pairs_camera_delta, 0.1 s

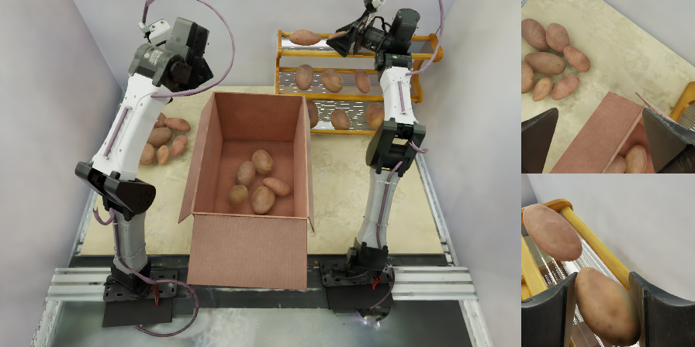R 228 -421 856, -81 -52 28, 59 -72 37, 52. L -205 -239 743, -36 -35 87, 83 -54 12, 87. Camera 859, 1 -48 -88

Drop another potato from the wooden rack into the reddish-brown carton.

R: position x=+0 y=+8 z=-35 rotation rx=-3.8 ry=+5.5 rz=+3.9 grip=-41 | L: position x=-59 y=+5 z=+86 rotation rx=-6.8 ry=-7.3 rz=-10.4 grip=+1
